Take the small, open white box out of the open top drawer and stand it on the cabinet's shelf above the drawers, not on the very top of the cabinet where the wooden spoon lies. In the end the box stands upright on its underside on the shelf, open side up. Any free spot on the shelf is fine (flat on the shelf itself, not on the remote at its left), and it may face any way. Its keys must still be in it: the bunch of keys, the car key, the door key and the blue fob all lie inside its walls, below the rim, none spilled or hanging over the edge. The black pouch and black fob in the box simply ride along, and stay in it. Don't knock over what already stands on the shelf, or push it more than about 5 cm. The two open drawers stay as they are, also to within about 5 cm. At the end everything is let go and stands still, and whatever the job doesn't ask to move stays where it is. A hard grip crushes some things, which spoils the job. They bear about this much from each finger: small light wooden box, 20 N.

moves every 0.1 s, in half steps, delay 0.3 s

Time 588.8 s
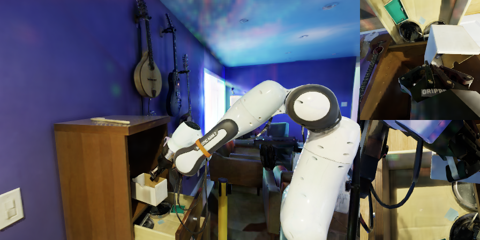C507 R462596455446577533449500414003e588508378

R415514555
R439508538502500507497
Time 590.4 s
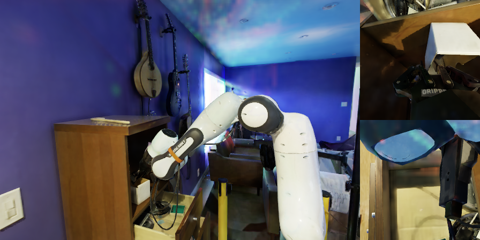C507 R440604470445577533448499415036e564514394

R505498497
R505498497
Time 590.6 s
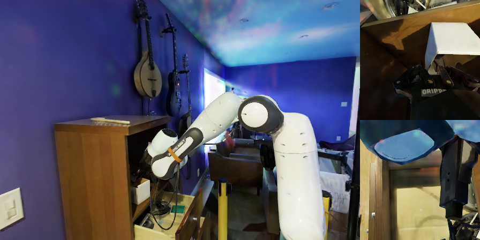C507 R440604470445577533448500415036e564514394

R505498497
R505500497
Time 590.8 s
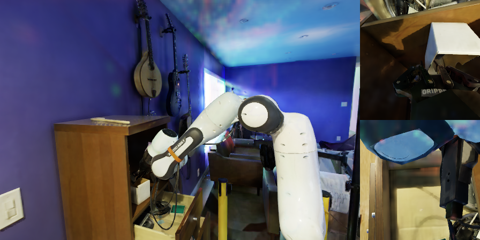C507 R440604470445577533448500415036e564514394

R505502497
R505502497
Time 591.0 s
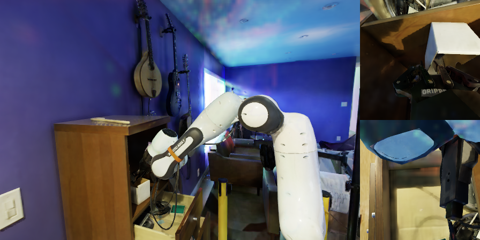C507 R440604470445577533448500415036e565514394

R504502498
hold
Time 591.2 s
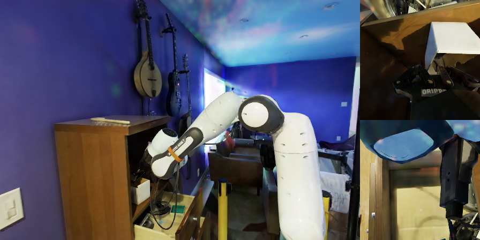C507 R440604470445576533448500415036e565514394

hold
R508490496
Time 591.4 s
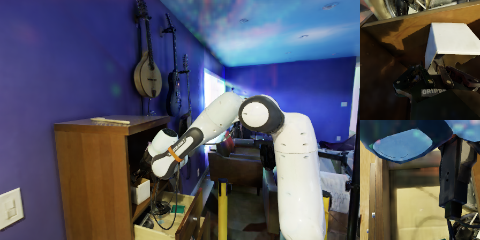C507 R440604470445577533448500415036e565514394

R513480493
R529458483
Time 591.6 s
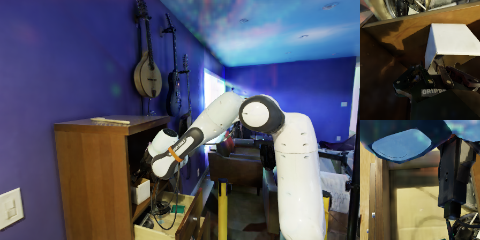C507 R440604469445577533448500415036e565513394

R544442474
R568432457
R588428445
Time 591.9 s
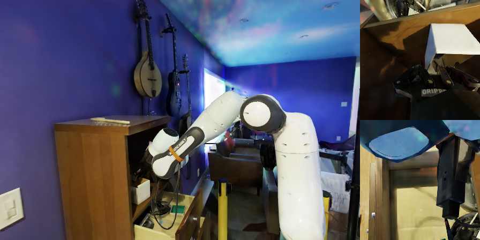C507 R441603469445576533448499415036e566513393

R607436434
R619446429
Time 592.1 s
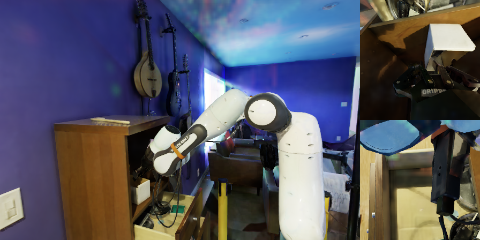C507 R443598468444576534448499415036e570512391

R616460429
R608470433
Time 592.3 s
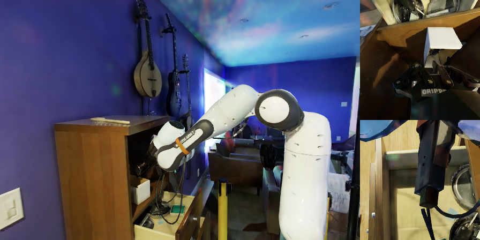C507 R448593465444576534448499415036e576510386

R585480445
R566486456
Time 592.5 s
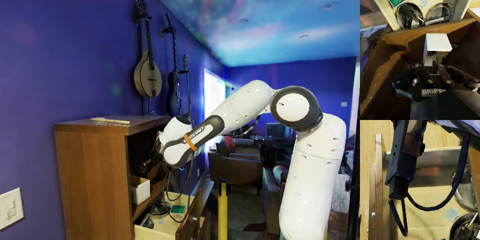C507 R456589460444576534448500415036e584508380

R538494472
R519498482
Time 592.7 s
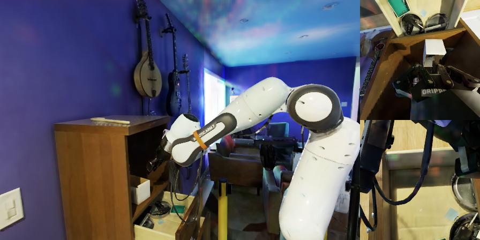C507 R463586456445576534448500415036e592508374

R505500491
R498500496
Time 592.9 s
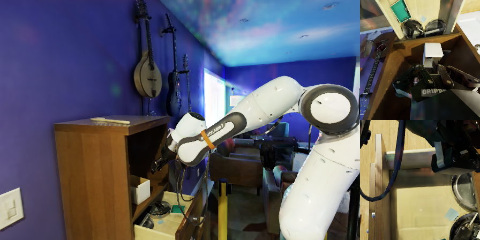C507 R469585453445576534448500415036e597508371

R495500496
R494500498
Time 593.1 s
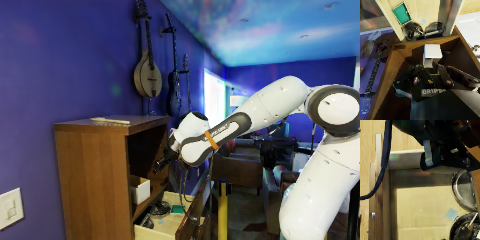C507 R471585452445576535448501415036e600509369

R494498498
R494496501
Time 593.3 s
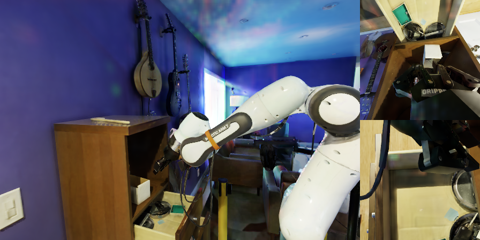C507 R471585452445576534448501415036e600509369

R495496503
R495496503
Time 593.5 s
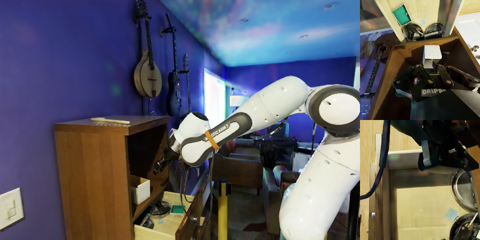C507 R471585451445576534448500415036e600509369

R495498503
R496500502
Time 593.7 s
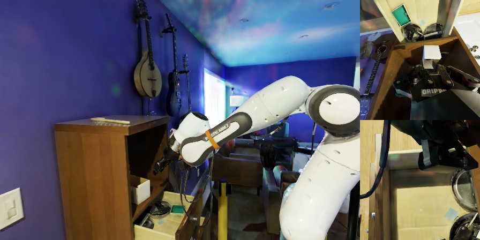C507 R471585451445577533448500415036e600509369

R496502502
R496502502
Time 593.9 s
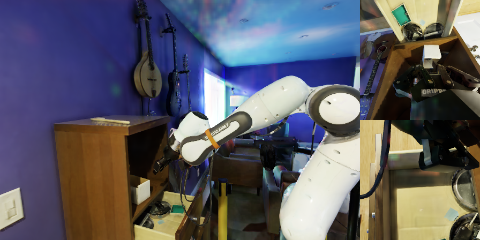C507 R471585451445577533448500415036e600509369

R496502502
R499502502
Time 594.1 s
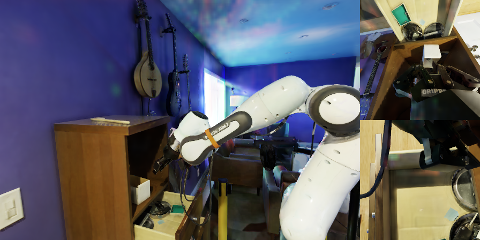C507 R470584451445577533448500415036e600509369

hold
hold
hold
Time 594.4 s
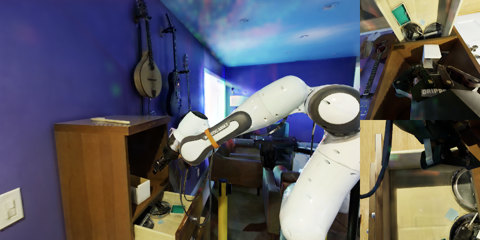C507 R470585451445577533448500415036e600509370

hold
hold
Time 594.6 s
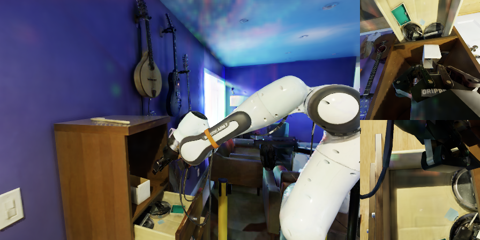C507 R470585451445577533448500415036e600509370

hold
hold
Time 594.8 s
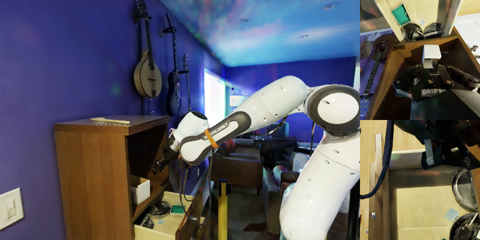C507 R470585451445577533448500415036e600509370

hold
hold
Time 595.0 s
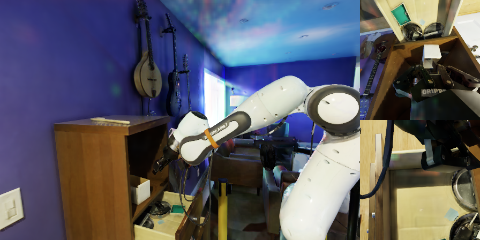C507 R470585451445577533448500415036e600509370

hold
hold
